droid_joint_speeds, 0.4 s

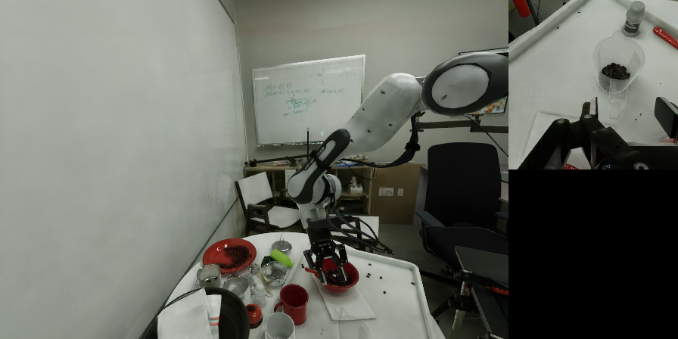R joints -5 51 -4 -95 28 107 18, 511 18 158, -47 48 -74, 70 71 1, 56. Camera 396 566 647, 55 -80 -24, -83 -55 -7

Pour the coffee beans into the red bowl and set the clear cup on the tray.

[0.00, 0.12, 0.00, 0.06, 0.03, 0.05, -0.02, 0.33]
